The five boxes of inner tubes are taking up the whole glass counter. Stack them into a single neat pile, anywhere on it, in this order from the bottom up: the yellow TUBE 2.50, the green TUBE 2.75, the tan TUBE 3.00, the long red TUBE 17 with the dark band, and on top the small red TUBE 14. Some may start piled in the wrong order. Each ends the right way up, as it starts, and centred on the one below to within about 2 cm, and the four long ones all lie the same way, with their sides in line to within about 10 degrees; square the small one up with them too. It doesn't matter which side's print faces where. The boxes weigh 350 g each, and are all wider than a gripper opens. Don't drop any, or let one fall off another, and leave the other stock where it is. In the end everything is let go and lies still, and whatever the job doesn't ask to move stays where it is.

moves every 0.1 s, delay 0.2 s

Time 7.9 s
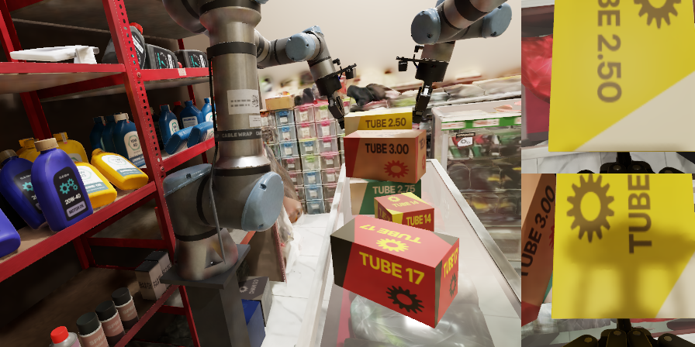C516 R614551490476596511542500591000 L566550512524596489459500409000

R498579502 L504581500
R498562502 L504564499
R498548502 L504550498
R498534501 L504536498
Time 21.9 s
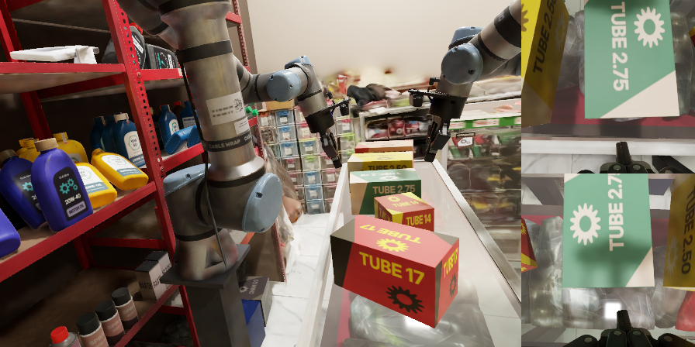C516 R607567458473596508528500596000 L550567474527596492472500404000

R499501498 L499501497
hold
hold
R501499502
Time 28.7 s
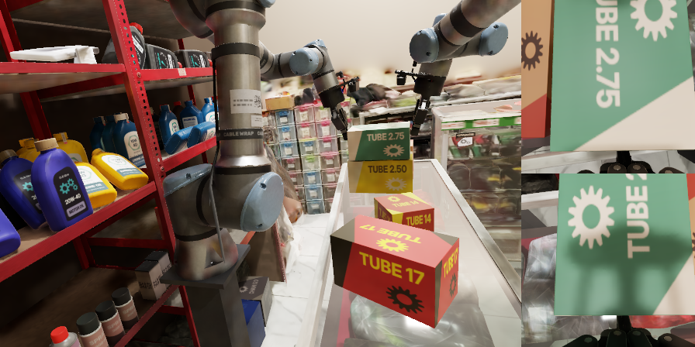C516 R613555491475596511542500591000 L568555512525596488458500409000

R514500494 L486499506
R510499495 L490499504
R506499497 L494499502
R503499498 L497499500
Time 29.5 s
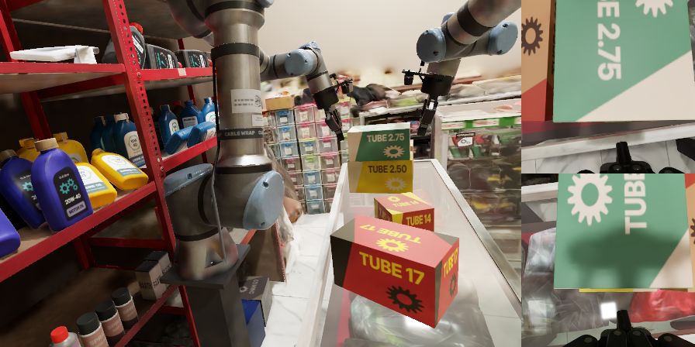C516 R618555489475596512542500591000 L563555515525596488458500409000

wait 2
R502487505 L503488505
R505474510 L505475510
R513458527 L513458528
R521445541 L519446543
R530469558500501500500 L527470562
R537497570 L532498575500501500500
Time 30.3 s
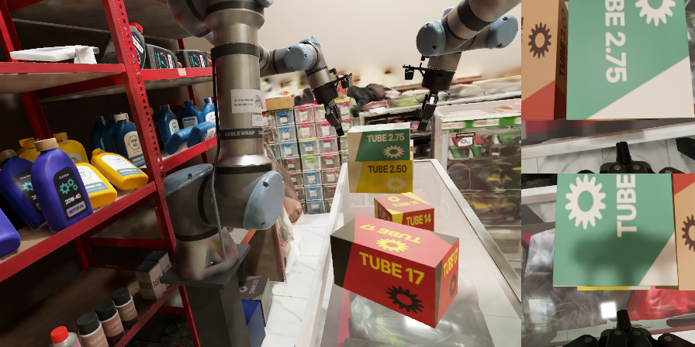C516 R619548493475596512542500591000 L565548518525596488458500409000

R538530570 L532531575
R536555566 L530555571
R529559554 L524559557
R523556543500501500500 L519556546
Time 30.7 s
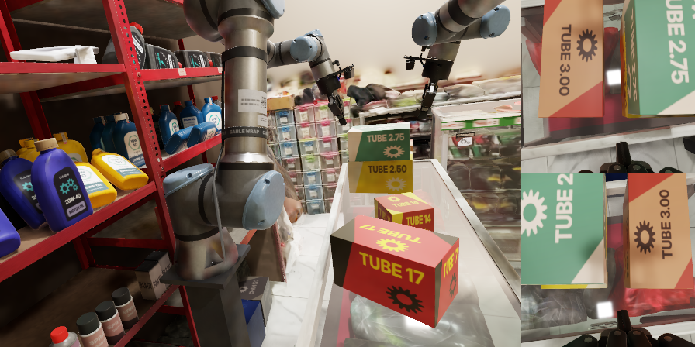C516 R628548508475596512543500590000 L572548535525596488457500410000

R515540529 L513541530
R509526518 L508527519
R505515510 L505516510
R502508506 L503508506
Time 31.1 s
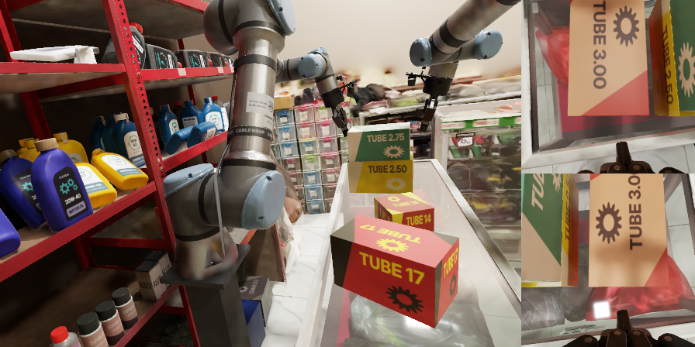C516 R633560518475596512543500590000 L576560545525596488457500410000

R501504503 L501505503
R500502502 L501502502
hold
hold
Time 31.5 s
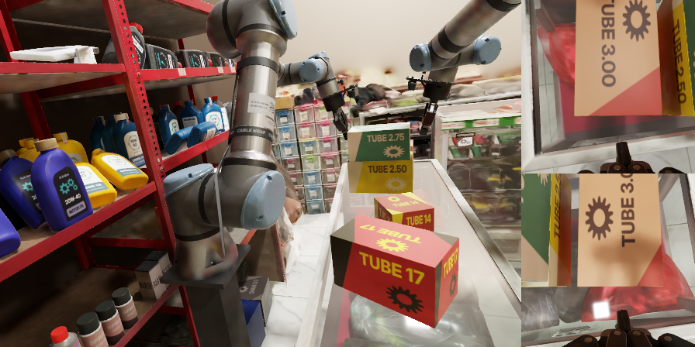C516 R634562519475596512544500590000 L577562546525596488457500410000

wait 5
R499511500 L500511499
R498523500 L501523498
R496539502 L504539498
R494553503 L507552496
R491552504 L510553495
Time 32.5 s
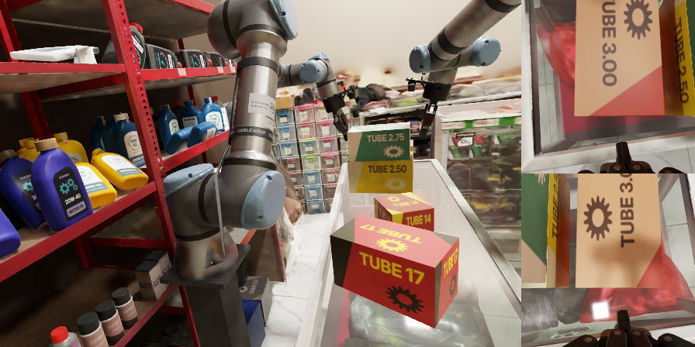C516 R633565519475596512544500590000 L577565547525596488457500410000

R489548505 L512548494
R489535505 L512536494
R490525505 L511525494
R492515504 L509515494
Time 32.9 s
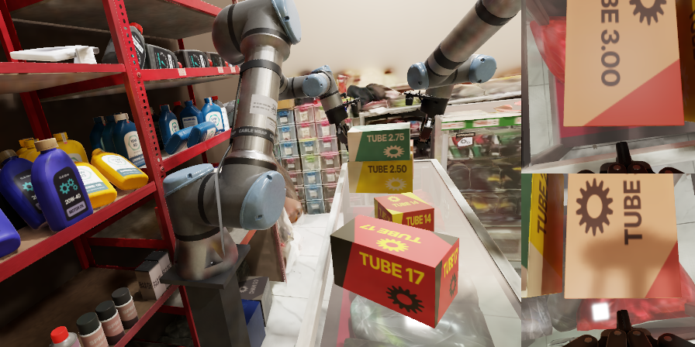C516 R631576521475596512544500590000 L579576546525596488457500410000

R494510503 L508509495
R495506502 L506506496
R496504502 L505504497
R497501502 L504502498
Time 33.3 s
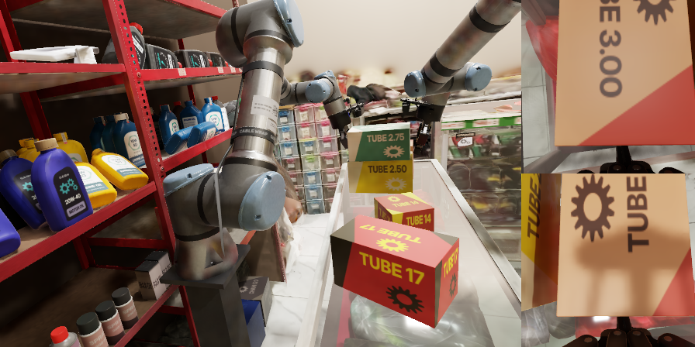C516 R629579521475596512544500590000 L581579544525596488457500410000

R498499502 L503500498
R498495501 L503496498
R498491501 L503492498
R498489501 L503489498
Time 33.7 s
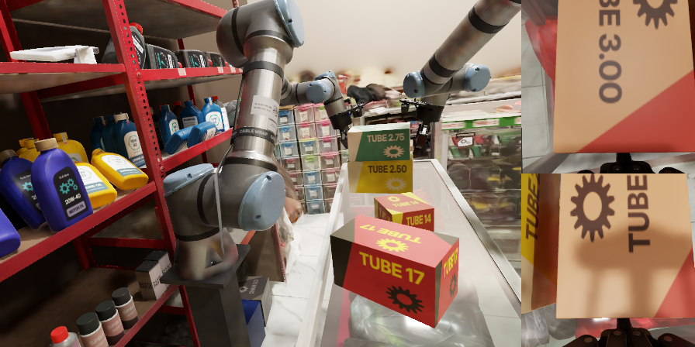C516 R629579521475596512544500590000 L581579544525596488457500410000

R498487501 L503488499
R498489502 L503489499
R498492502 L503493499
R498495502 L503495499
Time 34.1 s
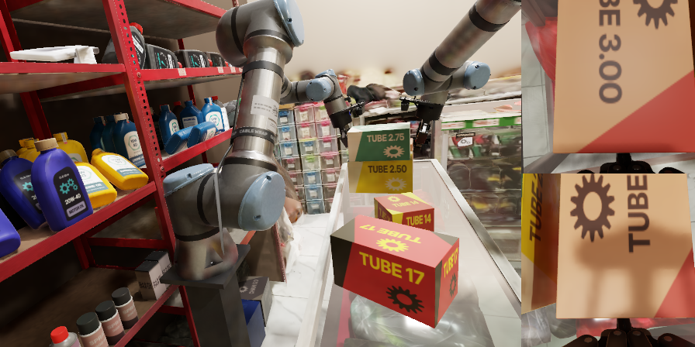C516 R629577521475596511544501590000 L581577544524596488457500410000

R498496501 L503497499
R498497501 L503498499
R498498501 L503498499
R498498501 L503498498
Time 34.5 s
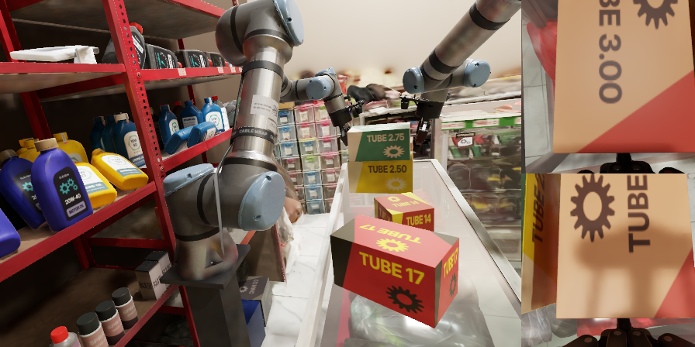C516 R629576521475596511544500590000 L581576544525596488457500410000

R498499501 L503498498
R498499501 L503498498
R498499501 L503499498
R498499501 L503499498
R498499501 L503499498
R498499501 L503499498
R498499501 L503499498
R498488501 L503488497
R497476500 L502477496
R496457498 L502458495
R495441497 L501441494
R495427495 L500427492
R494418494 L500418491
R494412494 L499413490
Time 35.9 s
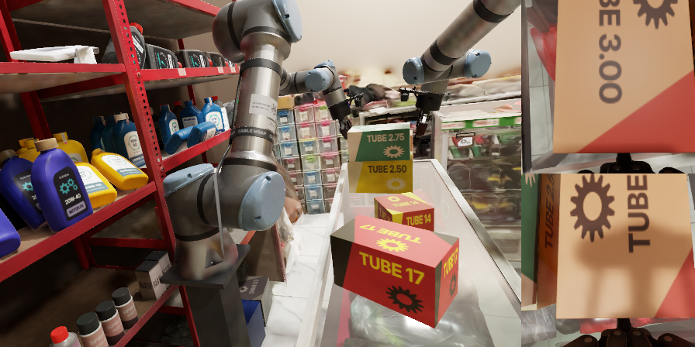C516 R628566521476596511544501590000 L581566544524596488457500410000

R494409493 L499410490
R494408493 L499408490
R494407493 L499408489
R494407492 L499407488
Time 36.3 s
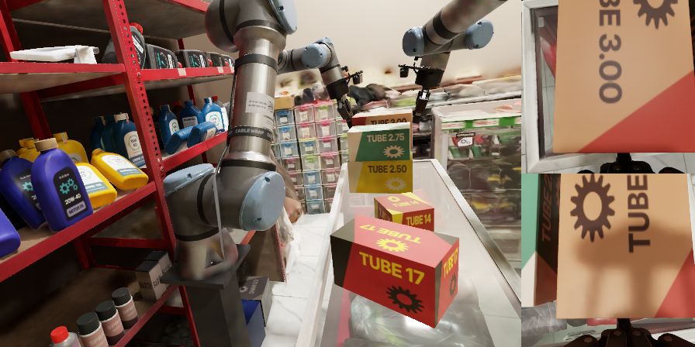C516 R627545519476596511544501590000 L580545542524596488457500410000

R494407491 L498407487
R487419477 L492419474
R481431464 L485431460
R473452448 L477452444
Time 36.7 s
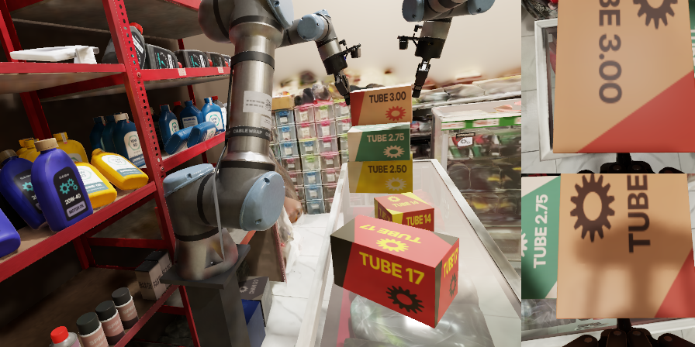C516 R626524517476596511544501590000 L579524540524596488457500410000

R467469436501499500500 L471470432
R466493433 L469494428
R466512433 L470512428500499500500
R474528450 L478528445
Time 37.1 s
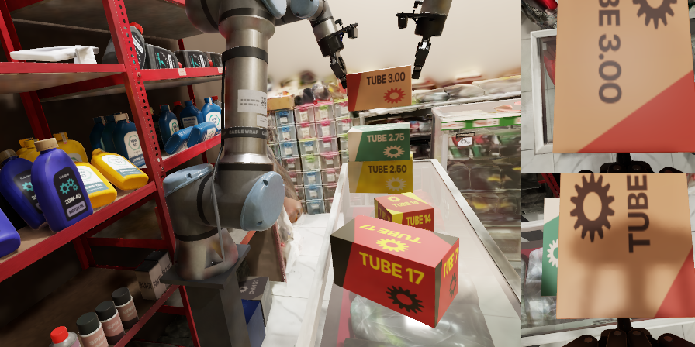C516 R620512504476596511544500590000 L573513527524596488457500410000

R481539465 L485539461
R488538480 L493538476
R493533490 L498534487
R495526496 L500526492
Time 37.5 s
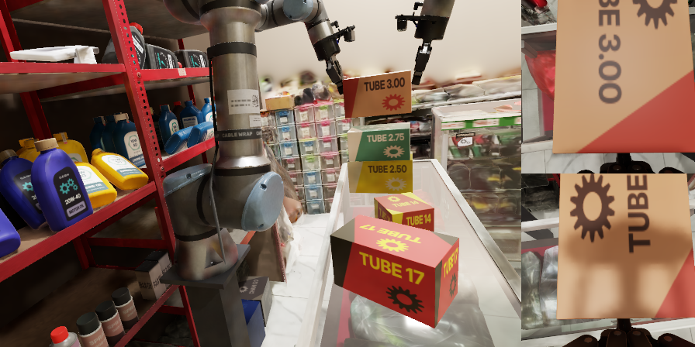C516 R615519492476596512543500590000 L567519514524596489458500409000

R496521499 L502521496
R498514500 L501514497
R500509500 L500509499
R505505498 L496505501
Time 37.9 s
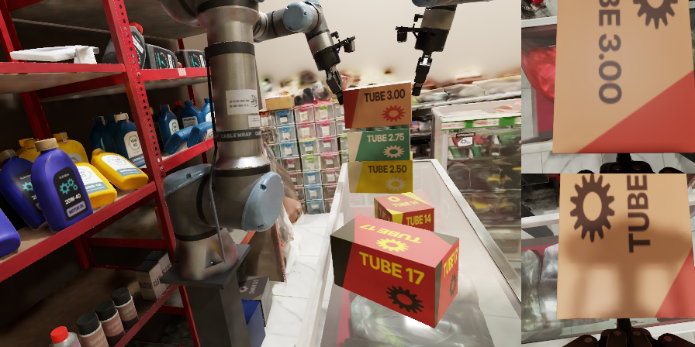C516 R614525491476596512543500590000 L567526513524596489458500409000

R510503496 L491503504
R514502494 L487501506
R518501492 L483501508
R514501493 L486501507
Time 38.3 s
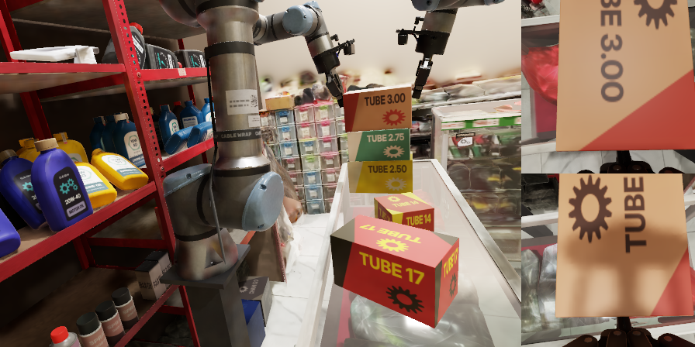C516 R615526490475596512543500590000 L565527513525596489458500409000

R510501495 L490501504
R506501497 L495500503
R503501499 L498500501
R502501499
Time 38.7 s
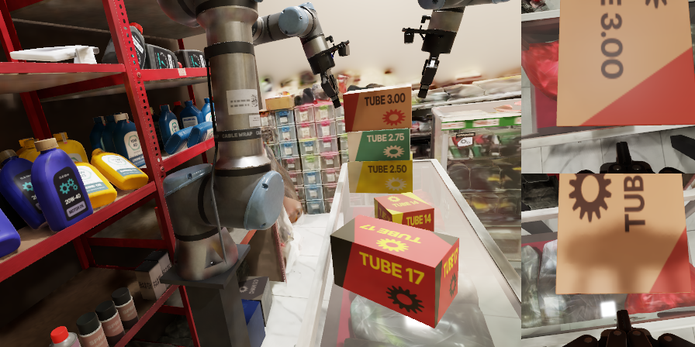C516 R618526489475596512543500590000 L562527515525596489458500409000

hold
hold
hold
hold
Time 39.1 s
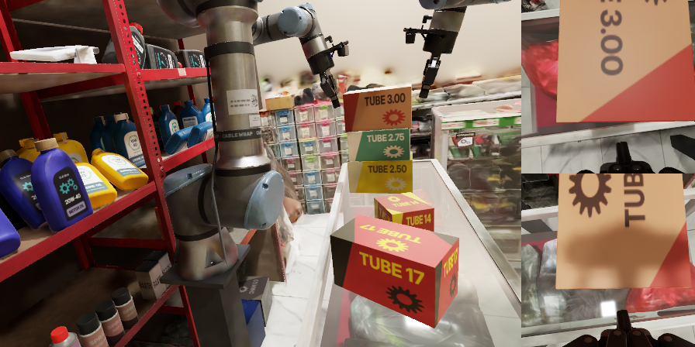C516 R619527488475596512543500590000 L562527515525596488458500409000

hold
R499487498 L499487498
R498474495 L498474496500501500500
R493453482 L495454485500502500500
R488437470500502500500 L492438474500503500500
R480445445500504500500 L485446453500505500500
R472458424500506500500 L480458434500507500500
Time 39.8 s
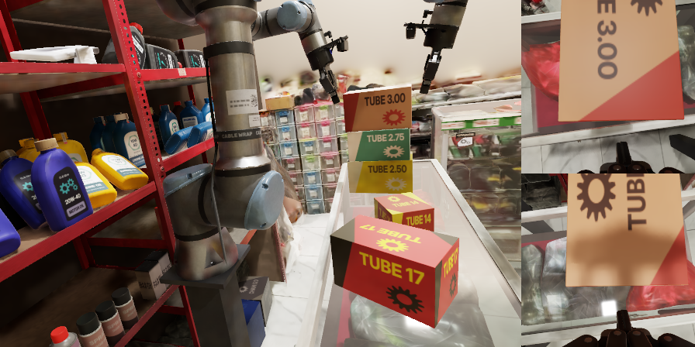C516 R618520486475596512543500590000 L561520513524596488457500410000

R467481408500508500500 L476482420500508500500
R464502398500509500500 L473502412499509500500
R464521395500509500500 L473522410499509500500
R464535395500509500500 L472535409499509500500
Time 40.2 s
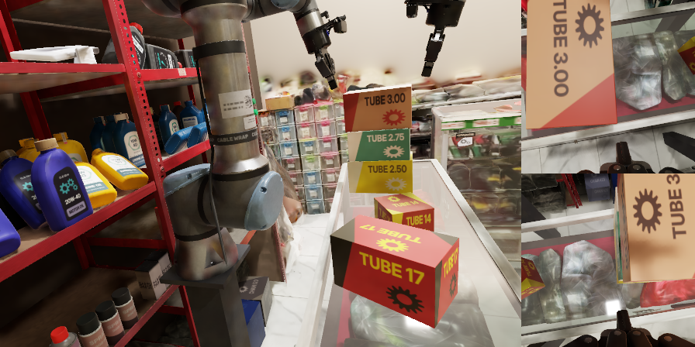C516 R611510468476596513548500588000 L557510497524596487452500412000

R464544396500509500500 L473544410500509500500
R464549397500508500500 L473549410500508500500
R464552398500508500500 L473551411500508500500
R464553399500508500500 L473553411500508500500
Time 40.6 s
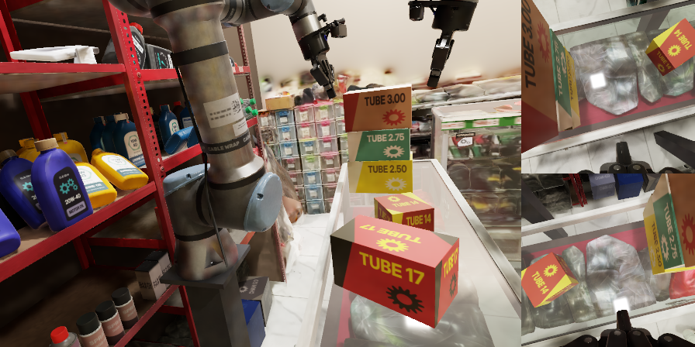C516 R602518442477596514554500584000 L550519476523596485446499416000

R464553399501509501500 L473553411500509500500
R464553400501509501500 L474554411500509500500
R464554400501509501500 L474554411500509500500
R464554400501509501500 L474554411500509500500
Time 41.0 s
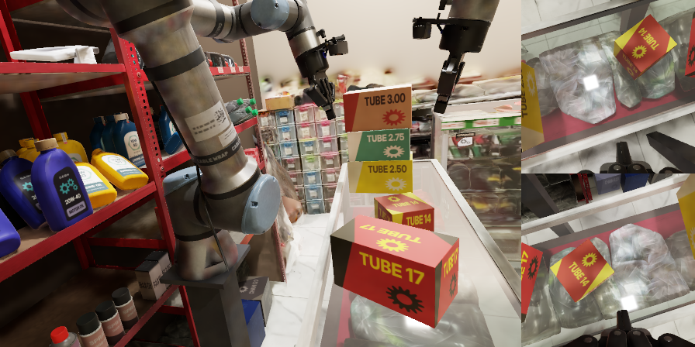C516 R593531417478596516560500580000 L544531454522596483440500420000

R464553400500508500500 L474554411500509500500
R463553400500508500500 L473554411500509500500
R463553400500508500500 L473554410500509500500
R463553399501509501500 L473554410500509500500
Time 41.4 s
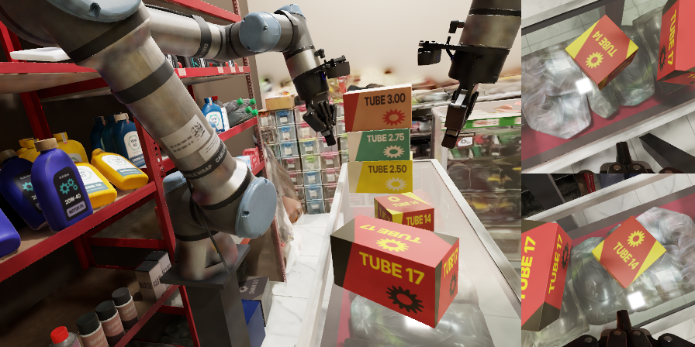C516 R584544392480596517565500576000 L538544433521596482435500424000

R465550403501508501500 L475551414500508500500
R466548407501508501500 L476549418500508500500
R472540422501507501500 L480541432500506500500
R477533436501505500500 L483534444500505500500
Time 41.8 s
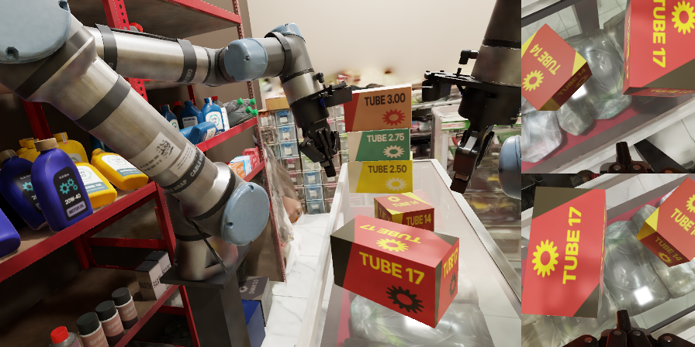C516 R575556369481596519571500571000 L532556412519596480429500429000

R485522457500504500500 L488523463500503500500
R491514474 L492514477
R495507486 L495508488
R498504493 L497504494
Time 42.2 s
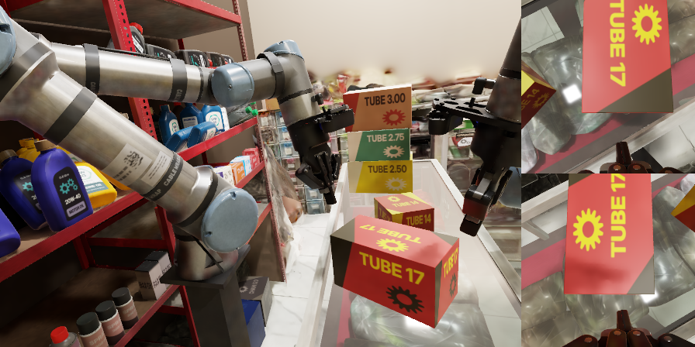C516 R570563355481596520574500568000 L528563399519596479427500432000

R499502496 L498502497
R499501498 L499501499
hold
hold
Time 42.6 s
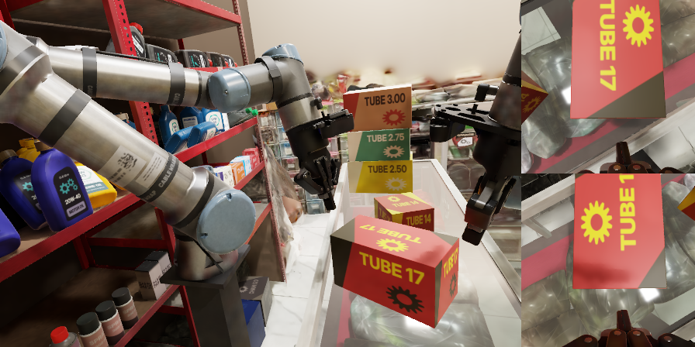C516 R569564353482596520574500567000 L528564398519596479426500432000

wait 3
R500510501 L501511500
R499522501 L501522499
R498536504 L503537497
R496548506 L505548495
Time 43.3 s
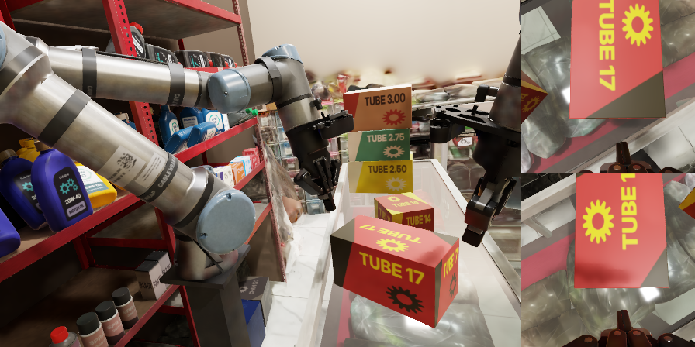C516 R569565353482596520574500567000 L528566398519596480426500432000

R494546508 L506547493
R493542509 L507542491
R493530510 L507531490
R493520509 L507520491
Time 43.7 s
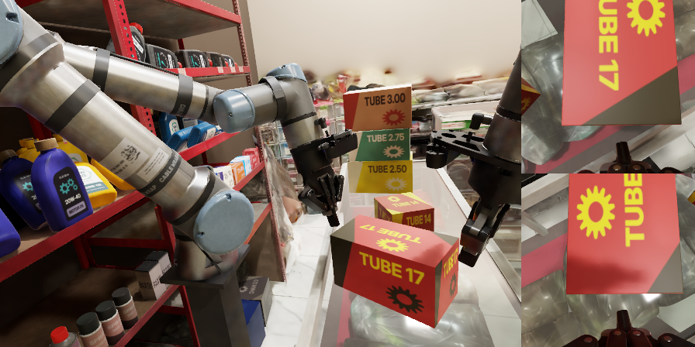C516 R568576354482596520574500567000 L529576397519596480426500432000

R494512508 L506512492
R495506506 L505506494
R496503505 L504503495
R497502504 L503502496
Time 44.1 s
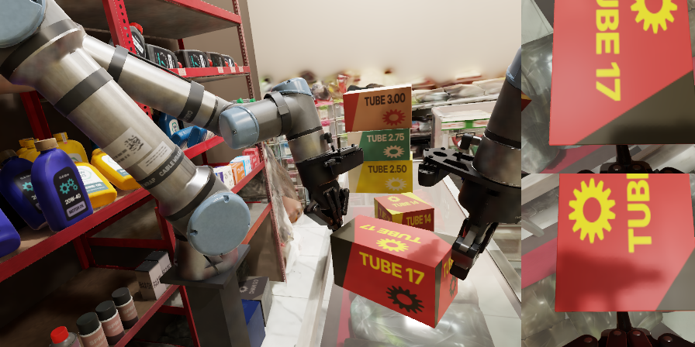C516 R566581356482596520574500567000 L531581395519596480426500432000

R498499503 L502499497
R498497503 L502497497
R498493503 L502492497
R498489503 L502488497
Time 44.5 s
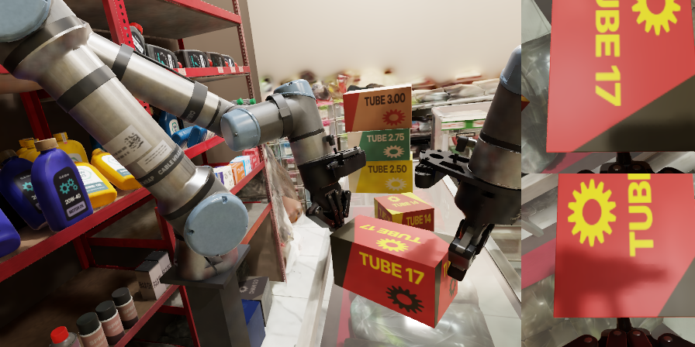C516 R566581356482597519574500567000 L531581394518596480427500432000

R498487503 L503486498
R498486503 L503486498
R498489503 L503489498
R498492502 L503491498
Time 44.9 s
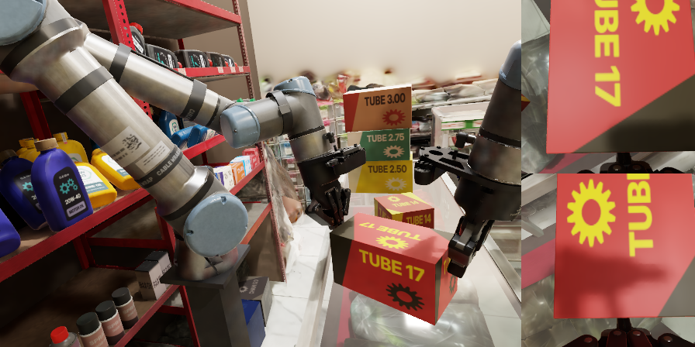C516 R566579356482597519574500567000 L531579394518596480427499432000

R498495502 L503494498
R498497502 L503495498
R498498502 L503496498
R498498502 L502497498
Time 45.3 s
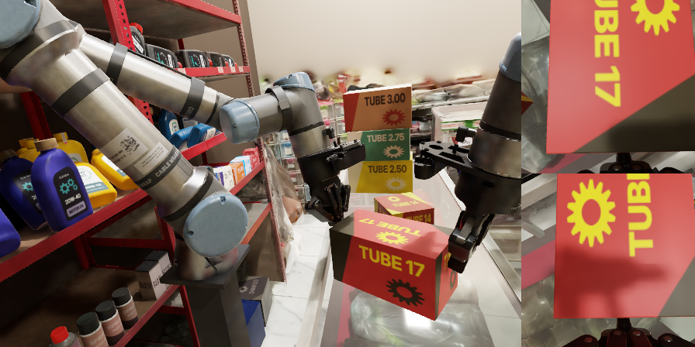C516 R566578356482597519574500567000 L531578394518596480427499432000

R497498502 L502497498
R497498502 L502498498
R497498502 L502498498
R498498502 L502498498
R498498502 L502498498
R498498502 L502498498
R498498502 L502498498
R498498502 L502498498
R499487506 L503487501
R501477509501499501500 L504477505
R503458516 L506458511
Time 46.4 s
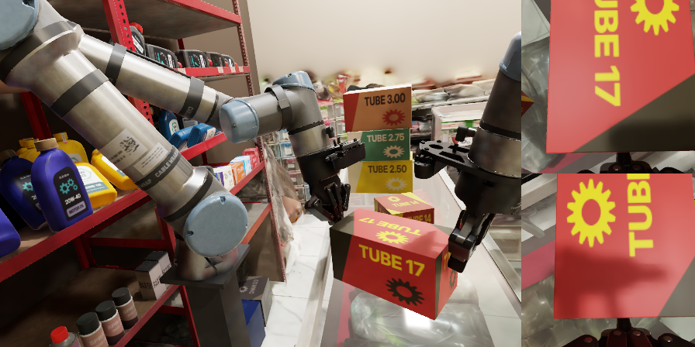C516 R566577356482597519574500567000 L531578394518596480427500432000

R506443521 L507442516499499499500
R508430527501498501500 L509429521
R510421531 L509421524499498499500
R514422541501497501500 L511421533499497499500
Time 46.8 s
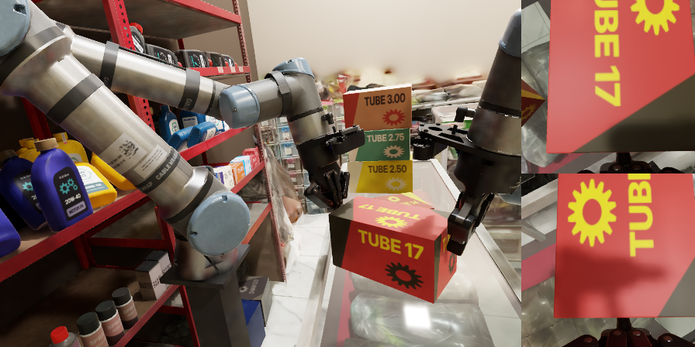C516 R567567359482596519573500568000 L532568398518596480427499432000

R517424550501496501500 L513424540500496499500
R521431560501495501500 L516431548500495499500
R523437566500494501500 L518437555500494499500
R525442571500494501500 L519442559499494499500
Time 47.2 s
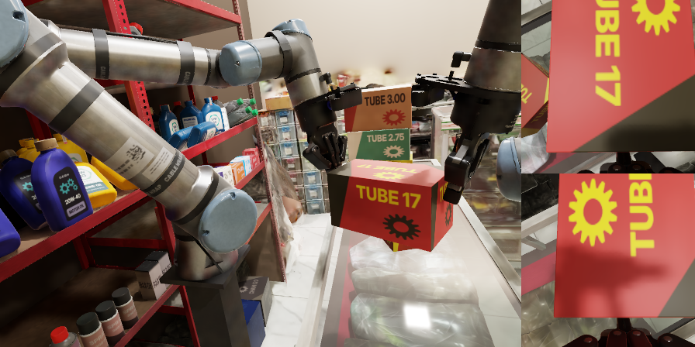C516 R570549369482596519571500570000 L534549406519596481429500430000

R526445574500494501500 L520445562499494499500
R526446575501494501500 L521446563499494499500
R526447576501494501500 L521447564499494499500
R526447576501494501500 L522448564499494499500
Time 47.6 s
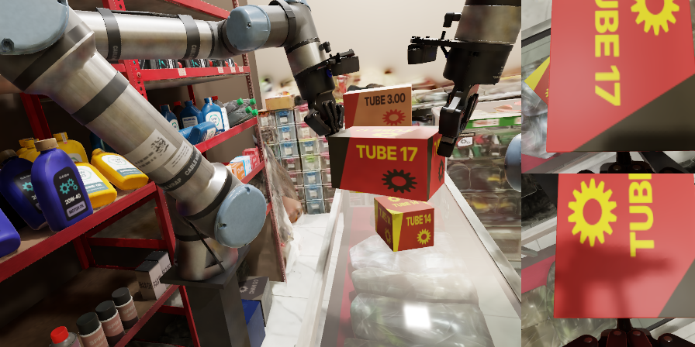C516 R576536386481597518568500574000 L539536421520596482432500426000

R526447576501494501500 L522448564499494499500
R526447576501494501500 L522448564499494499500
R526447576501494501500 L522448564499494500500
R526447576501494501500 L522448564500494500500
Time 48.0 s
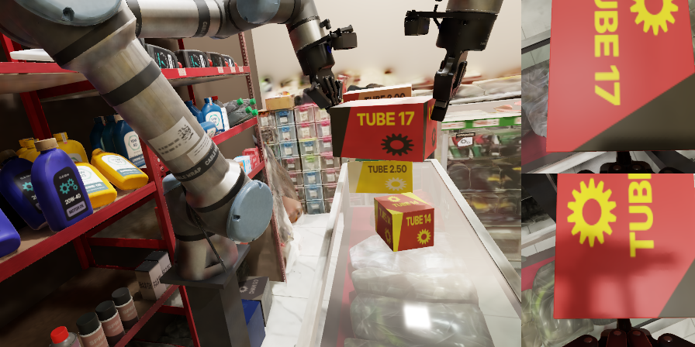C516 R583524404480596517564500577000 L544524436521596483436500423000

R525447576501494502500 L522448564500494500500
R525446576501494502500 L521449564500494499500
R525446577500494502500 L521449564500494499500
R525447577500494501500 L522449564499494499500
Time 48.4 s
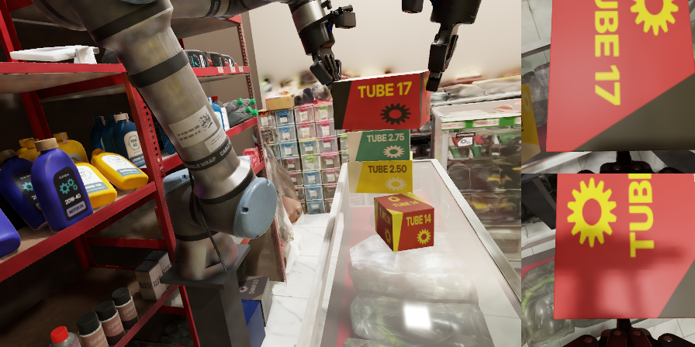C516 R589512421479596516560500580000 L548511452521596484440500420000

R526447577500494501500 L522449564499494499500
R526450577501493501500 L523451565499494499500
R527452578501493501500 L523453566499494499500
R528462581501493501500 L524463568499493499500
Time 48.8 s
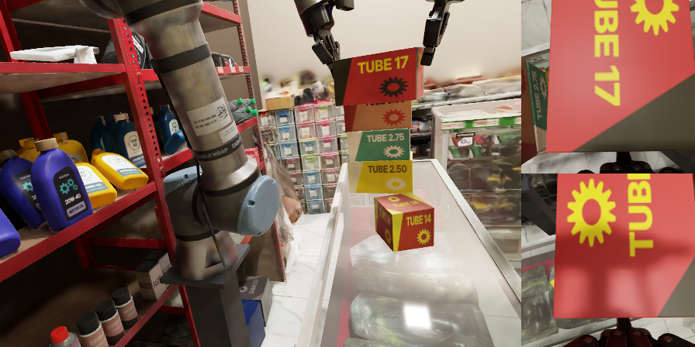C516 R595499439478596515556500583000 L553499468522596485444500417000

R528472584501493501500 L525472571500493499500
R529482586500493501500 L526483573500493499500
R530490588500493501500 L526490574500493499500
R529495588500493501500 L527496574500493499500
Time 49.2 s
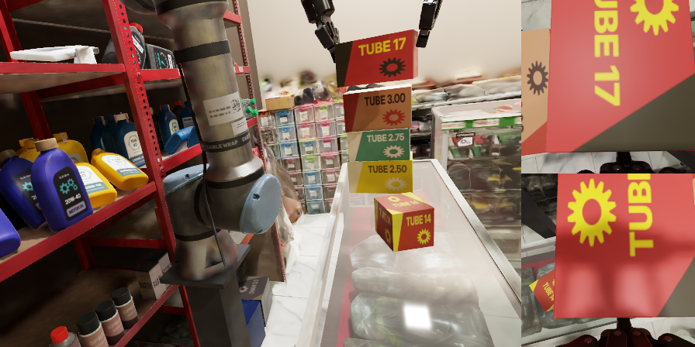C516 R602491459477596514551500586000 L558491485523596486449500414000

R529499587500492501500 L526499574499493499500
R524508575500493500500 L523509564499494499500
R520517564501494500500 L520517554499495499500
R514521545501496500500 L515521537499496499500
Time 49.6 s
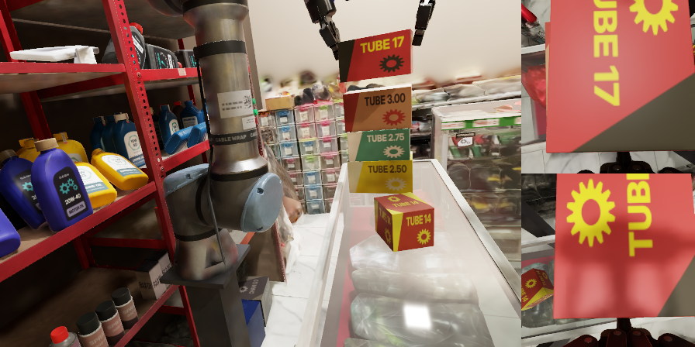C516 R609490480476596512546500589000 L564490503524596488454500411000

R509522530 L511522524
R504519517 L507520513
R501517509 L505518507
R501513504 L502514503
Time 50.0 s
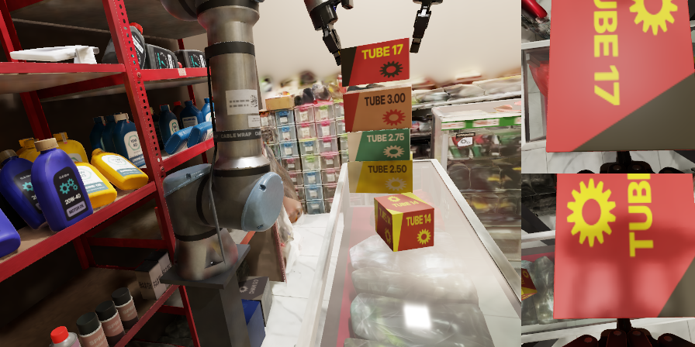C516 R613495490476596512543500590000 L567495512525596488457500410000

R501509501 L500510502
R505505498 L495506503
R510502495 L490503505
R514501493 L486501507
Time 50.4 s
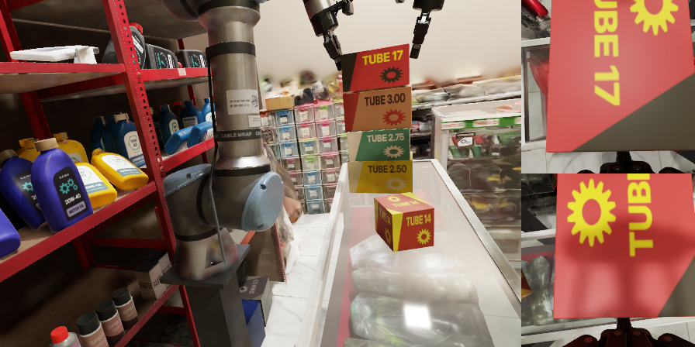C516 R613498491476596512543500590000 L567498512525596488457499410000

R517499491 L483499508
R514499493 L487499506
R510499494 L490499504
R506499496 L494499502
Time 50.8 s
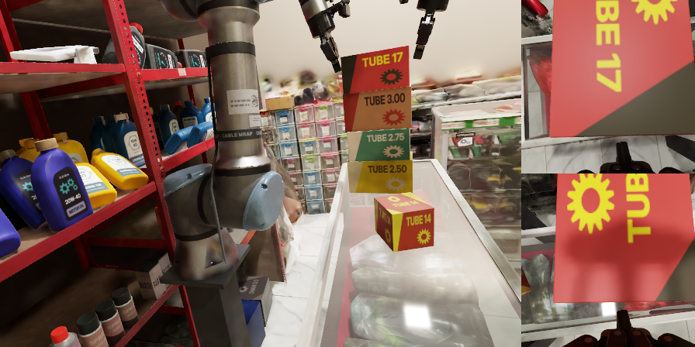C516 R616498490475596512543500590000 L564499514525596488457499410000

R503499497 L497499501
R502499498
hold
hold
